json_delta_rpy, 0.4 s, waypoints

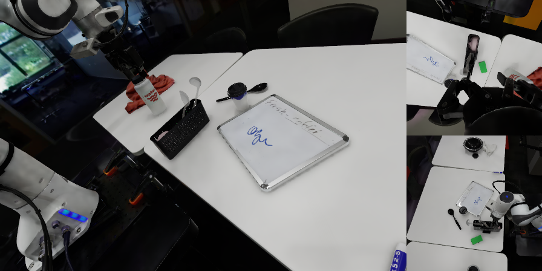R 427 92 317, 9 4 -99, -16 99 3, 79. Camera 172 -594 508, 37 70 -61, 62 -68 -39

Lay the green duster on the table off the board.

{"arm": {"position": {"x": 75.4, "y": 53.0, "z": -143.8}, "rotation": {"roll": -1.6, "pitch": 3.0, "yaw": 11.0}}}
